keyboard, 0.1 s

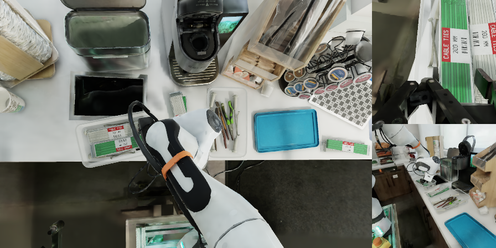R -41 835 -14, -61 77 -18, -22 5 97, 52. Camera 891, 16 98 6, 99 -16 0

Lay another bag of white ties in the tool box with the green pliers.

> r4
